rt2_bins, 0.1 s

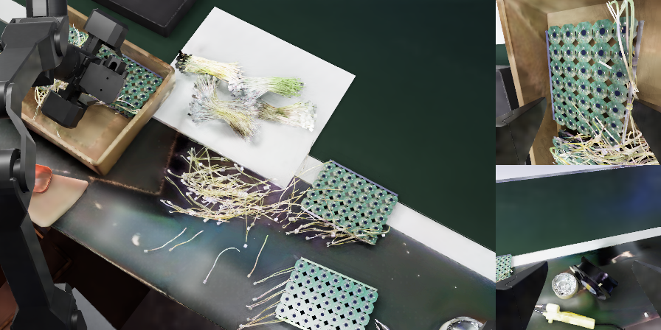R 354 -232 284, 78 -1 -63, -1 -100 1, 86. L 337 524 39, 43 7 -90, -89 -15 -44, 82. Camera 76 -55 975, 30 28 -91, 69 -73 0

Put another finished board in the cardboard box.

0 128 128 128 128 128 128 0 127 128 132 128 128 128 13
